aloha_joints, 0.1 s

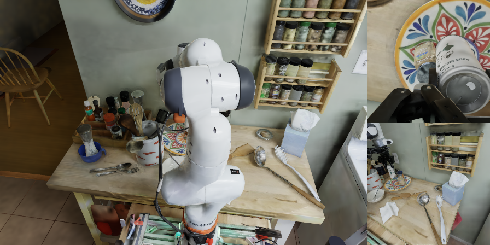R joints 15 -11 -2 -136 -4 127 4, 471 93 213, 3 -5 -100, -18 98 -5, 52. Camera -499 -13 979, 76 11 -64, 14 -99 0
[0.255, -0.185, -0.037, -2.374, -0.074, 2.223, 0.067, 0.59]

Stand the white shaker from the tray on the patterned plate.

[0.253, -0.118, -0.043, -2.470, -0.070, 2.388, 0.040, 0.13]
